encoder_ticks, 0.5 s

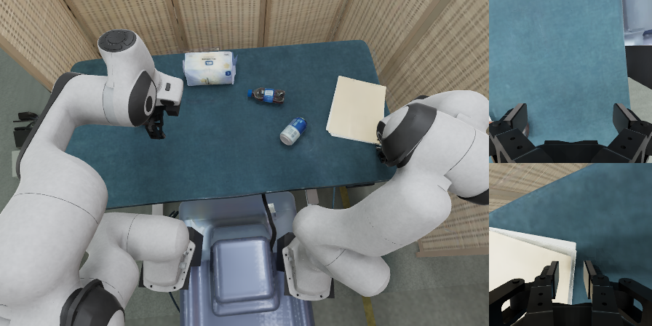R joints -40 20 10 -135 115 172 -95, 429 -540 38, 50 -9 -86, -86 6 -50, 26. L joints -1 -42 -1 -152 -1 112 45, 332 239 311, 1 0 -100, -100 3 -1, 85. Camera -49 -13 1044, 34 1 -94, 6 -100 1
1596,2281,2157,516,3353,4006,971,26,2038,1575,2038,313,2038,3320,2565,85

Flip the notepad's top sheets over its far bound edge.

1601,2295,2153,531,3348,4007,976,26,2038,1575,2038,313,2038,3320,2565,85
